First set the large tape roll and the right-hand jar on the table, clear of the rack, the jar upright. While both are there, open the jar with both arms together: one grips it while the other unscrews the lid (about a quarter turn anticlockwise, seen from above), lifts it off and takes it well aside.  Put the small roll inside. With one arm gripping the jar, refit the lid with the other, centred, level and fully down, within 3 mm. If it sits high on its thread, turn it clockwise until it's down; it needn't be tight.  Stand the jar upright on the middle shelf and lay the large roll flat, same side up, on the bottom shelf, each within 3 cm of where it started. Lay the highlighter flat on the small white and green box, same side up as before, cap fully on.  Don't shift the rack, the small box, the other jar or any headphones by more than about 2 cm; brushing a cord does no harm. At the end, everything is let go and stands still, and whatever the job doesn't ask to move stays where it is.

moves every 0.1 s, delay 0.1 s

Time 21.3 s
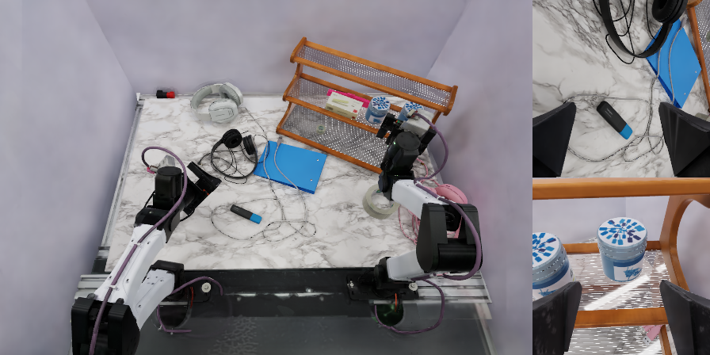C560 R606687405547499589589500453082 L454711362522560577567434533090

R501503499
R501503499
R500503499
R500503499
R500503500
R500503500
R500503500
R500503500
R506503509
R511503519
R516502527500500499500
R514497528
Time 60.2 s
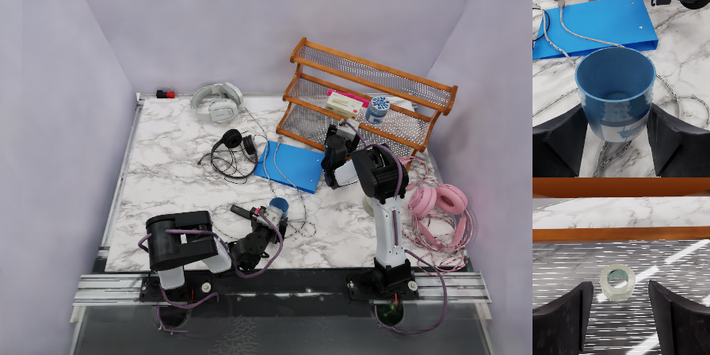C560 R573732431544509589590500456057 L508724347546513588589498454061

R500498501
hold
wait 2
R500499500501500500460
R500499500500500500460
R500499500500500500460
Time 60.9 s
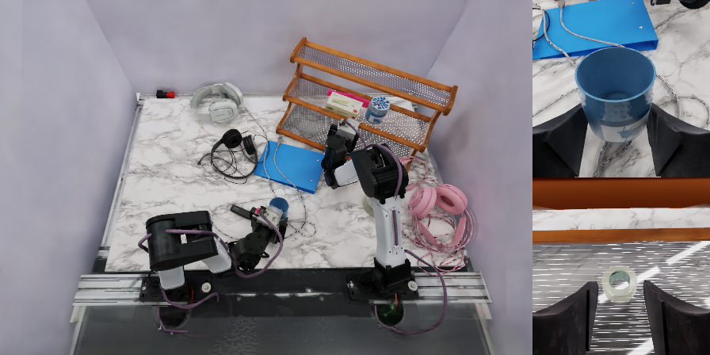C560 R573731431544509589590500456040 L508724347546513588589498454061

R500500499500500500467
R500500499500500500467
R500500499500500500467
R497491494
R495482489499500501490
R488479476495500502490
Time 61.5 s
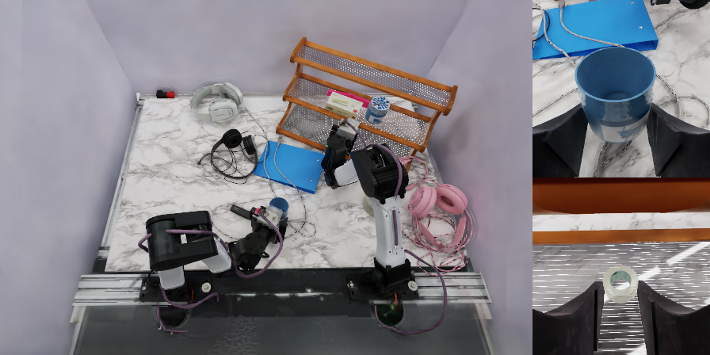C560 R573731431544509589590500456034 L508724347546513588589498454061

R483476464492500504490
R478476457491500506490
R479481453487500508490
R486491449481501508490
R494500456481502506490
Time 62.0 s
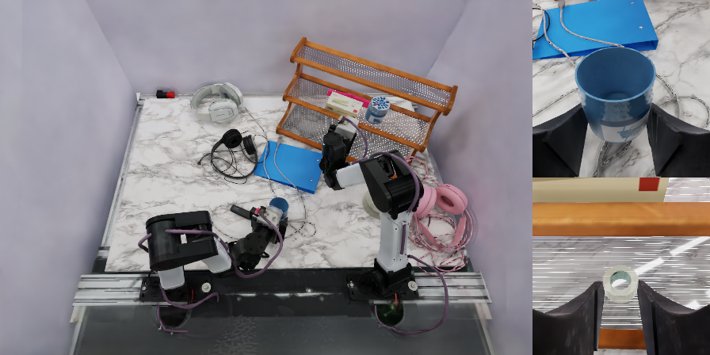C560 R566721421540517590591502459034 L508724347546513588589498454061

R499504459481502506490 L515501504501500500490
R502510460479501505490 L529501507502500499490
R502512460478500505490 L541502511503500499490
R500505461479498506490 L544504511504500499490
R499499464480498507490 L543504510504500500490
